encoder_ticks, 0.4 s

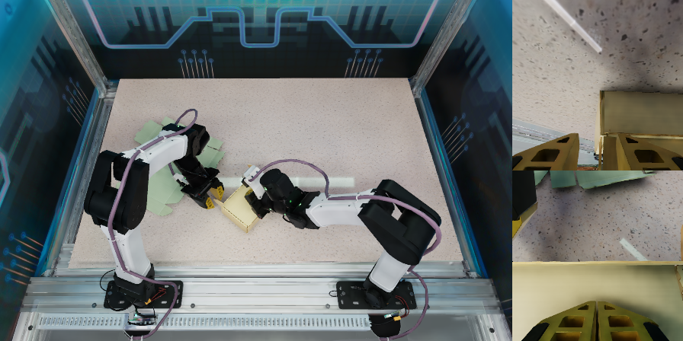R joints 51 98 42 16 2 1, 272 27 53, 49 59 -64, 77 -64 0, 0. L joints -20 107 72 -65 29 -70, 247 129 58, -32 -40 -86, 80 -61 -2, 25. Camera -167 7 946, 50 0 -86, 0 -100 0
2627,3160,2529,2226,2066,2055,0,1825,3271,2868,1303,2382,1254,25

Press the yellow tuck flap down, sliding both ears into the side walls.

2624,3160,2536,2204,2061,2052,0,1857,3270,2941,1219,2366,1298,26
